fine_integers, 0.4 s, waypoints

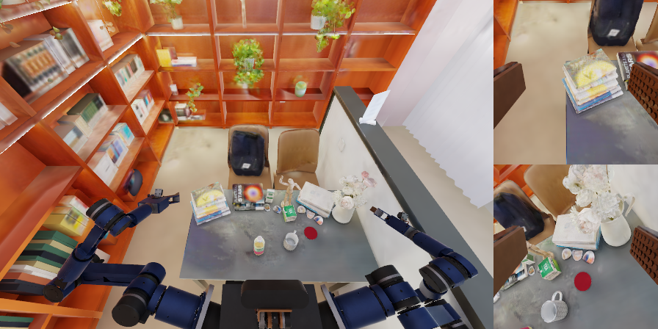R 321 -513 473, 78 1 -62, -33 -84 -43, 75. L 406 429 502, 76 -3 -65, -3 -100 0, 75. Camera -75 57 1256, 66 1 -75, 0 -100 -2
32144,-51277,47318,-25165,7287,-12082,7540,40620,42900,50241,28424,-490,13011,7540

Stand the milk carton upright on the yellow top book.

32144,-51277,47318,-25165,7287,-12082,7540,43036,30494,43028,27991,-2773,9431,7540
